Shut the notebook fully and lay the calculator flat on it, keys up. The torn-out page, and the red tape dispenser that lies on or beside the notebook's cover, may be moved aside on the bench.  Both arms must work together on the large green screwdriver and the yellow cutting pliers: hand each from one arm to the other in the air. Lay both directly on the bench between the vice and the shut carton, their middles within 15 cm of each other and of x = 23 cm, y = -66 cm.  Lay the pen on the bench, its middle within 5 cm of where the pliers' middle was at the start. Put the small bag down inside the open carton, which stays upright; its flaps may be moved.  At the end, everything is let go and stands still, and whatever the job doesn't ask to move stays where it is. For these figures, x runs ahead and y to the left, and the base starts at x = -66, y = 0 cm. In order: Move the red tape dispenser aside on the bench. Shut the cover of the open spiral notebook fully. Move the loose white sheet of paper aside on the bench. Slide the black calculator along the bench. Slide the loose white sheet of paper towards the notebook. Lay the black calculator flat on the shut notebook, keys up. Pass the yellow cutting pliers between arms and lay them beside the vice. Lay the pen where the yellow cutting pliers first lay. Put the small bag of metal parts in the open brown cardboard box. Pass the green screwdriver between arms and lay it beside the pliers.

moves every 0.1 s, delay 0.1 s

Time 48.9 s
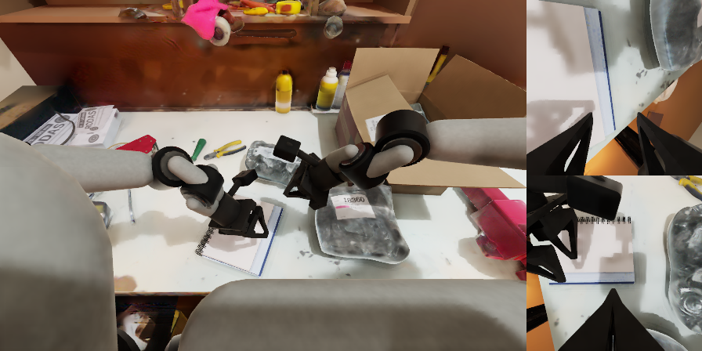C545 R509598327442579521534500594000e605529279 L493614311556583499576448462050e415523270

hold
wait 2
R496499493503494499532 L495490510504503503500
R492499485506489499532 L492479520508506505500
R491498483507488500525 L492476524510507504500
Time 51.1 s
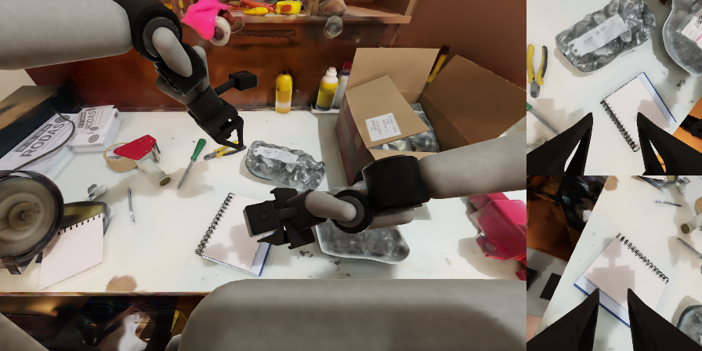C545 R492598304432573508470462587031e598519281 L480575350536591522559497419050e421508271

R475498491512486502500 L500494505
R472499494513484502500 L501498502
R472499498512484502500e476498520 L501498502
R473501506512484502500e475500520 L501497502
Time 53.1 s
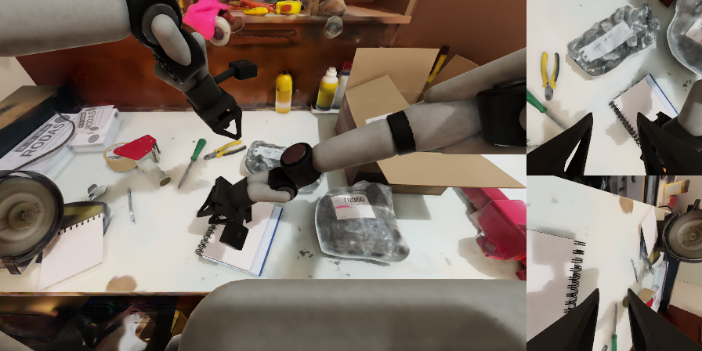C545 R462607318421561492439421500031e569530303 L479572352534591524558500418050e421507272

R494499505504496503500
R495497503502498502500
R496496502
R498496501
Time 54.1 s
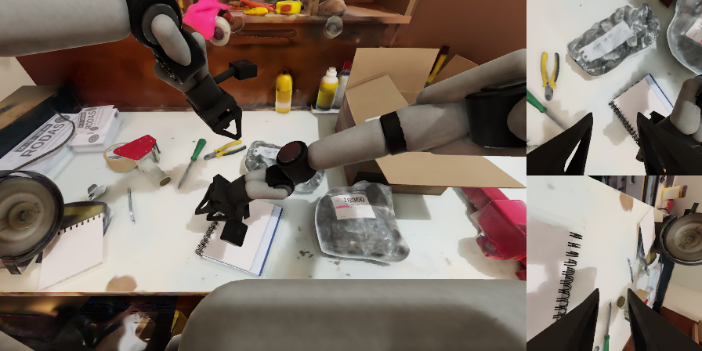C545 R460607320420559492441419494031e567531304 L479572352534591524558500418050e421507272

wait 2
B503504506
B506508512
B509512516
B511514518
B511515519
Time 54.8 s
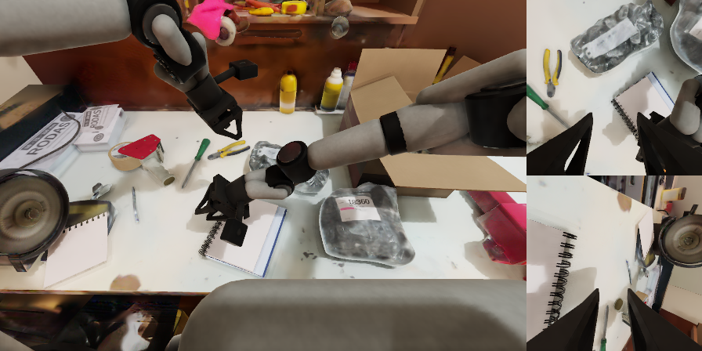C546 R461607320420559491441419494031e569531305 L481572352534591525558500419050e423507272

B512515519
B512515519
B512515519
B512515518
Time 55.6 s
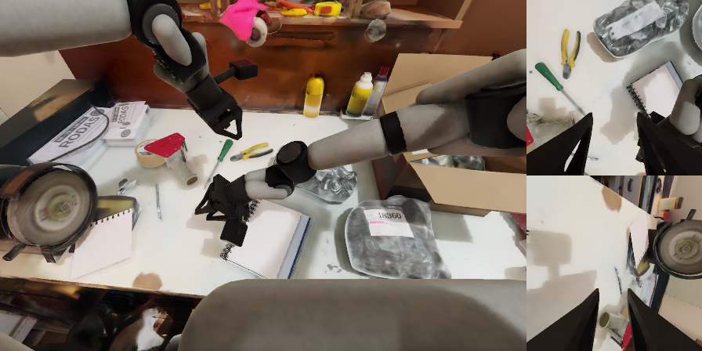C546 R464605320420559492441419494031e571529304 L483570352534591524557500418050e425505272

B511515519
B511515519
B511515518
B512515518
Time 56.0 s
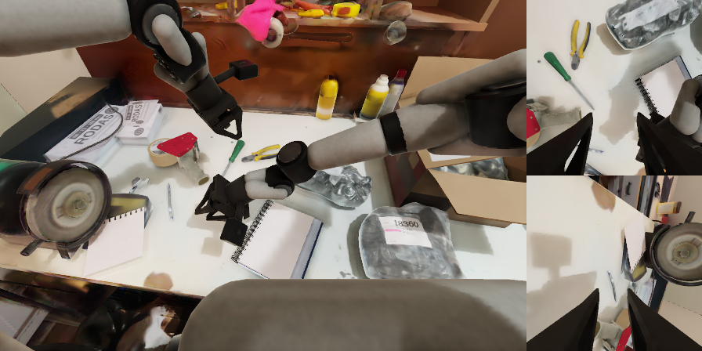C545 R464604323420559492441419494031e571528307 L483569355534591524557500418050e425504275

B512515518
B512515518
B512515518
B512515519
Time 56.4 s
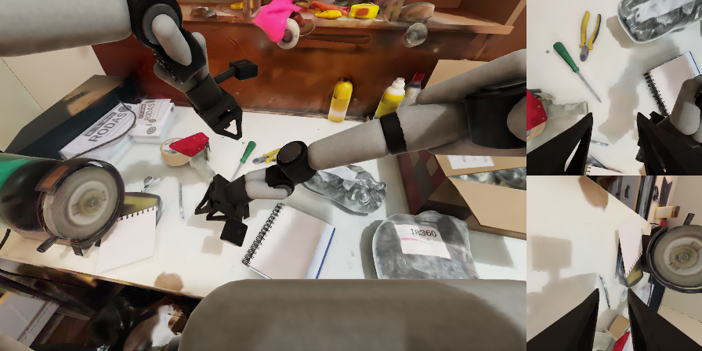C546 R461605319420559491441419493031e568529304 L480570351534591525558500419050e423506270

B512515519
B512515519
B512515518
B512515518
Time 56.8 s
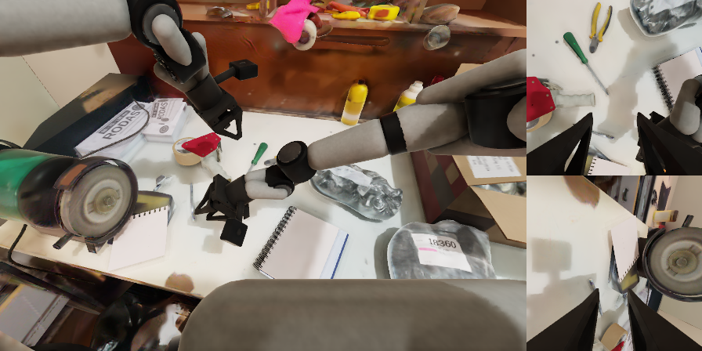C545 R465605321420559490441419493031e573530307 L484571353534591525559500419050e427506272

B512514518
B512514518
B512515519
B512515519
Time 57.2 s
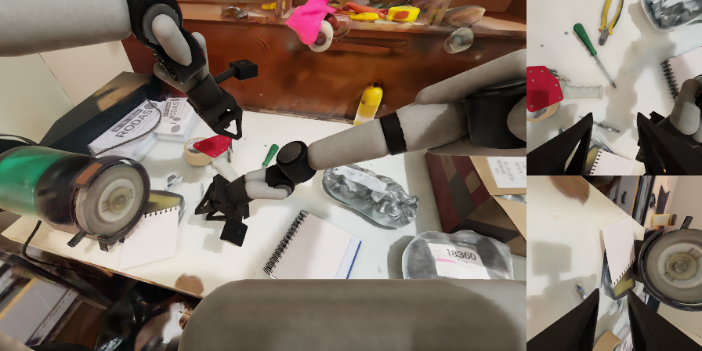C546 R462606323420559491441419494031e570530307 L481571355534591525558500419050e424506274

B509512513
B506508507
B503504503
hold
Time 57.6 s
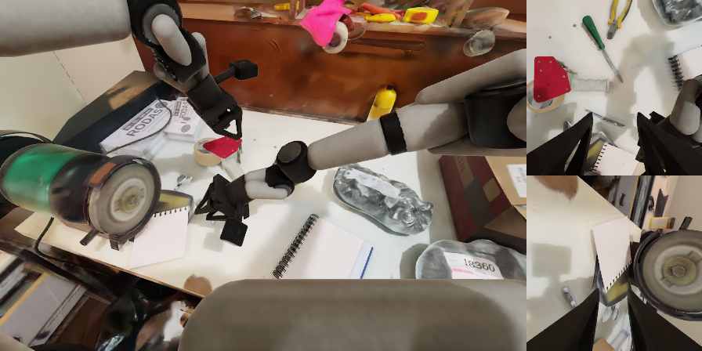C546 R463604322420559492441419494031e571529306 L482569354534591524558500418050e425505273

hold
hold
R491511497
R482523495500499499500
R479527491
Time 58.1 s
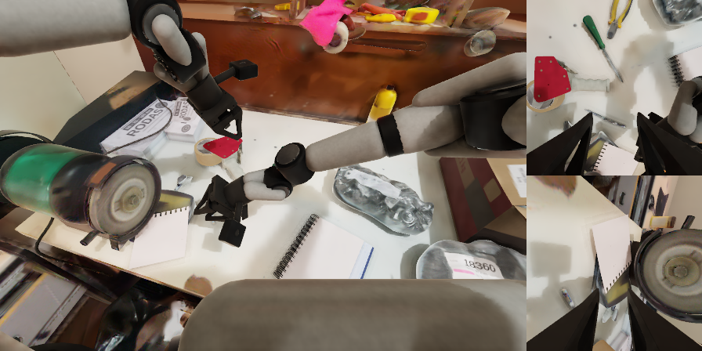C546 R461606322419559492442419494031e569531307 L483569354534591524558500418050e425505273

R480528490
R480530491499498499500
R484524493
R486518493
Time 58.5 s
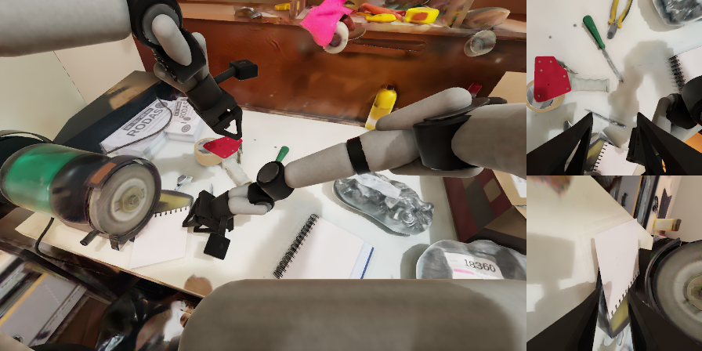C546 R453616320419558491442419493031e561540309 L483569354534591524558500418050e425505273

R486517494
R490515496
R495510495
R500506497500499499469
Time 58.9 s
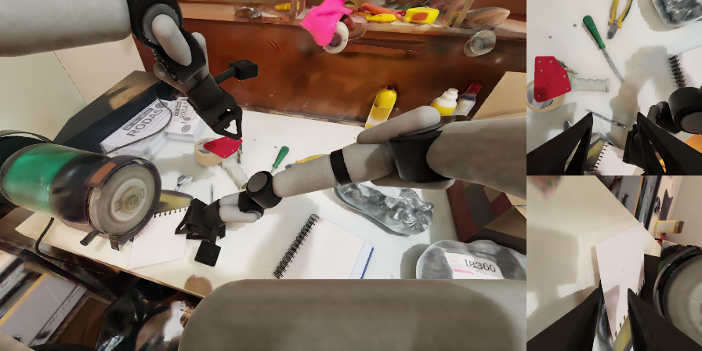C546 R448621319419558490442419493031e557546309 L483569354534591524558500418050e425505273

R502504499500499498469
R502504498500499498483
R502503498
R502503498
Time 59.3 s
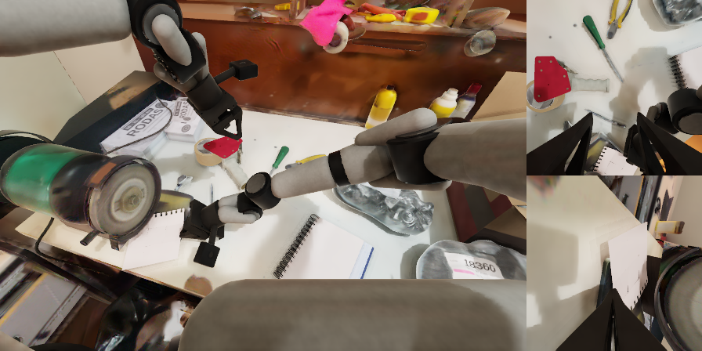C546 R447622319419558490442419493000e556546309 L483569354534591524558500418050e425505273

R503503499
R512496500
R521489501
R527474503
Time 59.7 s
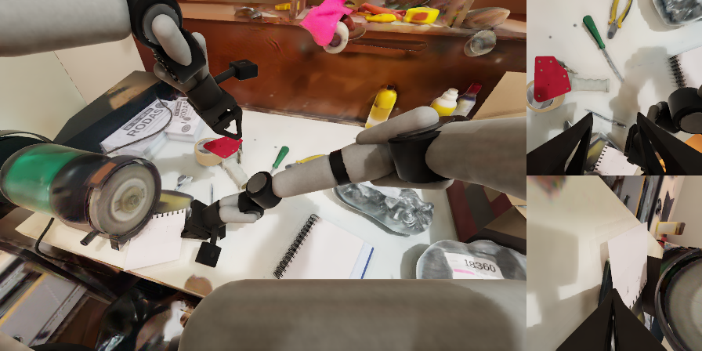C546 R449622319420559490441419492000e558544309 L483569354534591524558500418050e425505273

R525461504e530470497
R522454504e530467495
R522452506
R514470505
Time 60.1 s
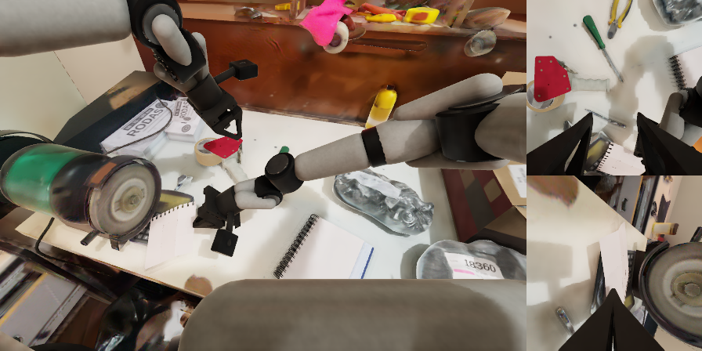C546 R459608319420560489441420492000e567534307 L483569354534591524558500418050e425505273

R504487504
R498497498
R498497498
R498496498
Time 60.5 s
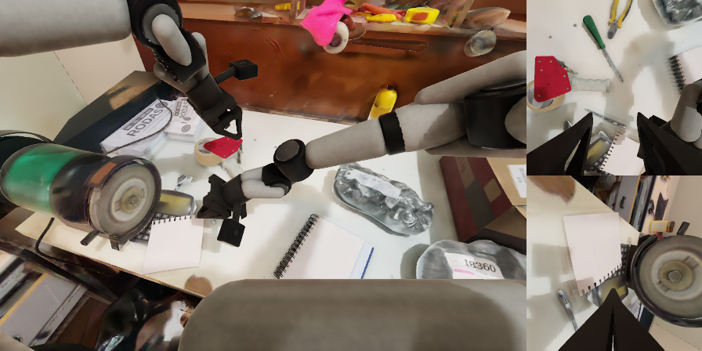C546 R462603320420560490441420492000e571529306 L483569354534591524558500418050e425505273

R498497498
R499498499
R499498499
R499498499
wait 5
R500499500500501500530
R500499500500500500530
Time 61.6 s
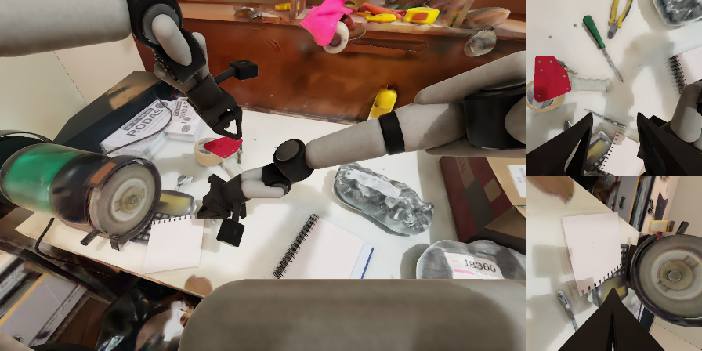C546 R462603320420560490441420493004e571529306 L483569354534591524558500418050e425505273

R500499500500500500523
hold
hold
hold
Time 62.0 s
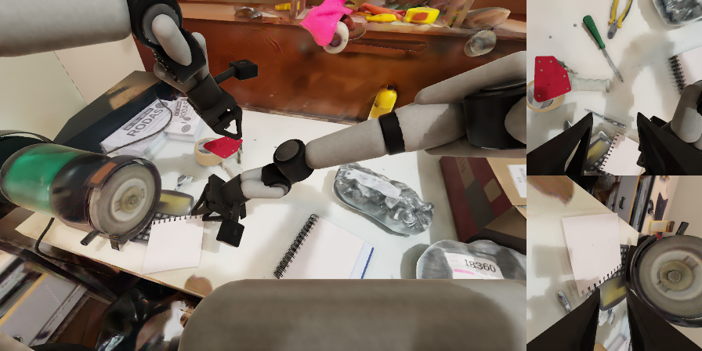C546 R462603320420560490441420493029e571529306 L483569354534591524558500418050e425505273

hold
R501502501
R502505501
R501504499
R501502500
hold
R501501501
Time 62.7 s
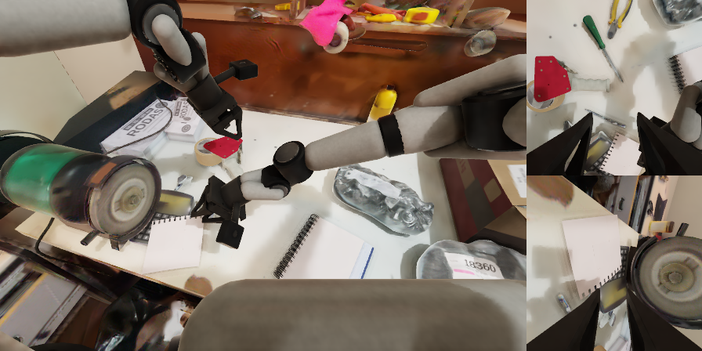C546 R461604320420559489441419494029e571530306 L483569354534591524558500418050e425505273

R501501501
R502501501
hold
hold
hold
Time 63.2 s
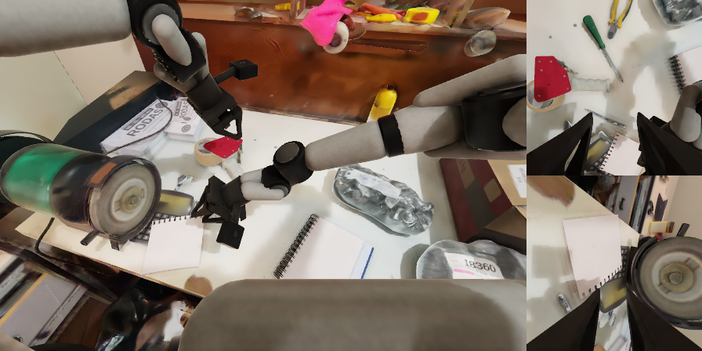C546 R462604320420559490441420493029e571530306 L483569354534591524558500418050e425505273

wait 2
R502513495500501500500
R503527490500502500500
R503529487499502500500
R498526487499502501500
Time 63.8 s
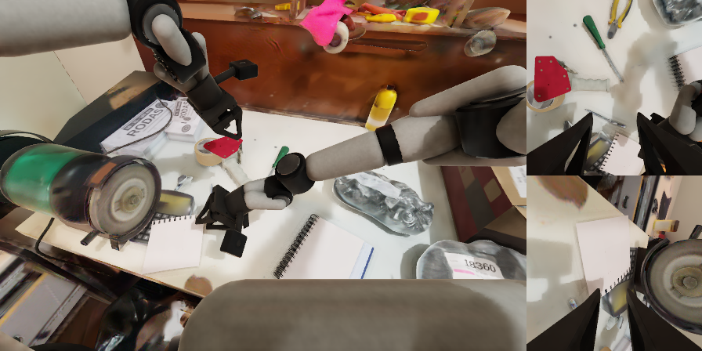C546 R463611318420560491440420494029e571534306 L483569354534591524558500418050e425505273

R495526490
R491523492
R488517493
R488507498
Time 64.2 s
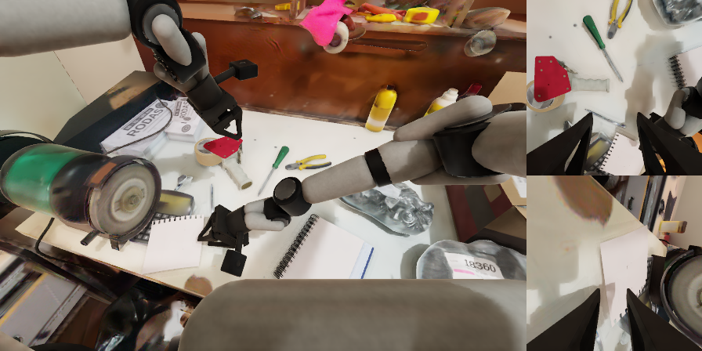C546 R462622314420560492441420495029e569541307 L483569354534591524558500418050e425505273

R492503499
R496500500500501500471
R497499501500501500471
R498498500500501500484
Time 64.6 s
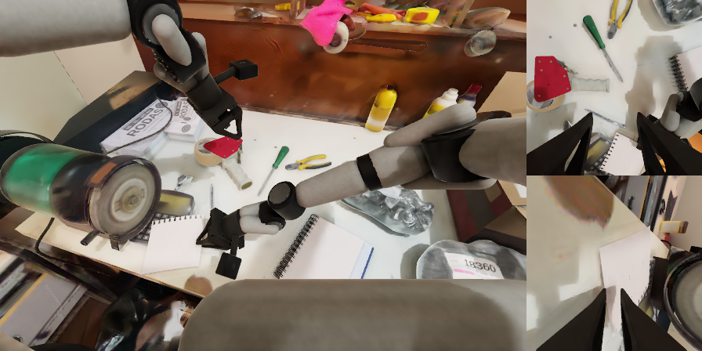C546 R460623314420559493441420495008e567544307 L483569354534591524558500418050e425505273

R498498499
R498497499
R498498499
R509492501
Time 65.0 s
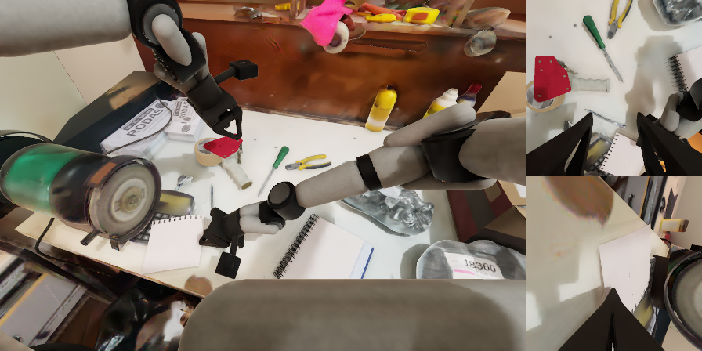C546 R460624315420559494441420495000e567543307 L483569354534591524558500418050e425505273

R519485501
R525471503
R526462504e529469491
R523455502e529467488
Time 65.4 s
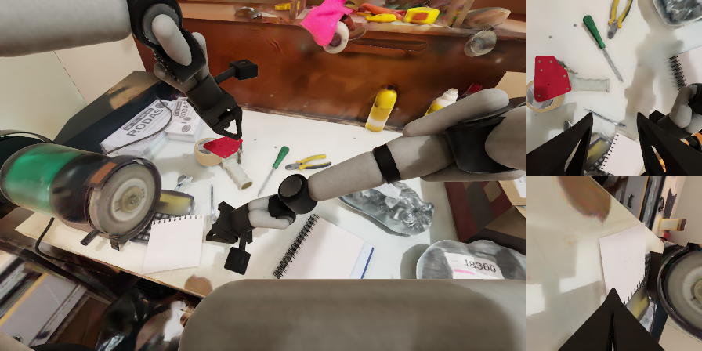C546 R466616315420560494441420495000e573537306 L483569354534591524558500418050e425505273

R522454504
R515471504
R505488503
R500498498
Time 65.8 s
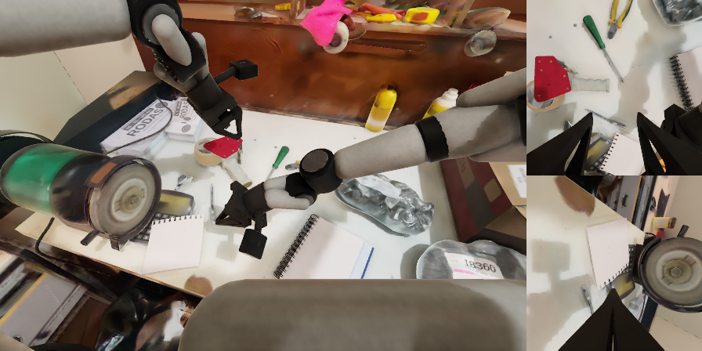C546 R473603316420559495441420495000e581526302 L483569354534591524558500418050e425505273

R500499497
R500499497
R499498497
R499498498
R500499498
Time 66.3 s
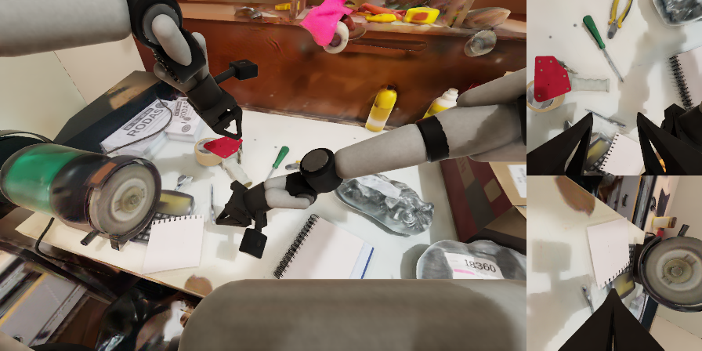C546 R473603316420560495441420495000e581526302 L483569354534591524558500418050e425505273

R500499498
hold
hold
hold
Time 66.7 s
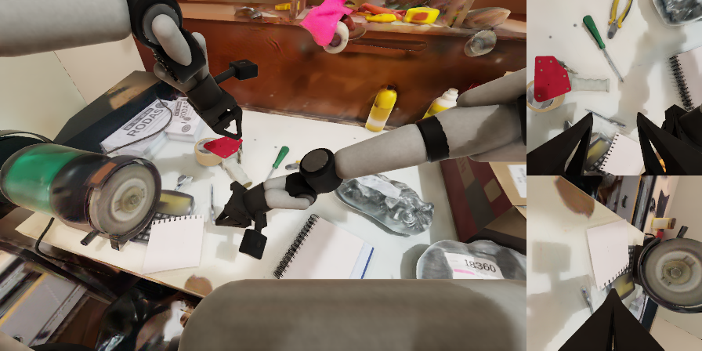C546 R473603316420560494441420495000e581526302 L483569354534591524558500418050e425505273

hold
R500499500500500500530
R500499500500500500530
R500499500500500500523
R500499501500500500505
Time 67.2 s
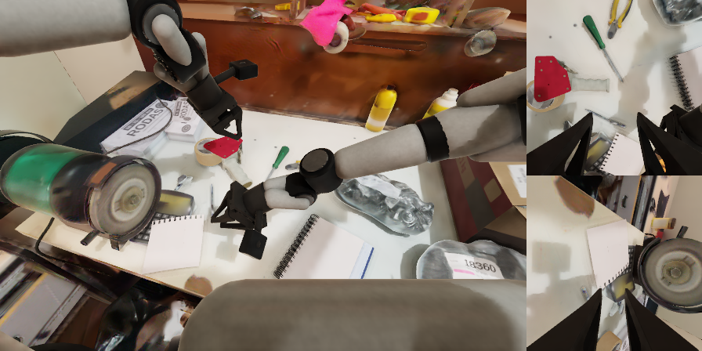C546 R473603316420560494441420495027e581526302 L483569354534591524558500418050e425505273

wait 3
R501502501
R502505500
R501504500
R501502500
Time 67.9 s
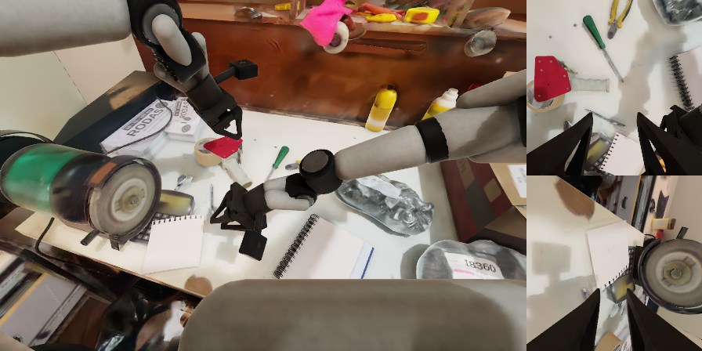C546 R473603315420559493441419496029e581527302 L483569354534591524558500418050e425505273

hold
hold
hold
hold
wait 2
